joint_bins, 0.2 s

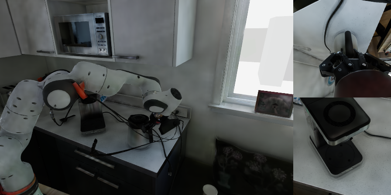R joints -58 32 11 -87 28 102 -124, 514 -386 133, 23 53 -82, -91 41 1, 47. Camera -311 -723 696, 86 35 -37, 37 -93 -2

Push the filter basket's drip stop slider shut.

127 127 128 135 127 120 130 136
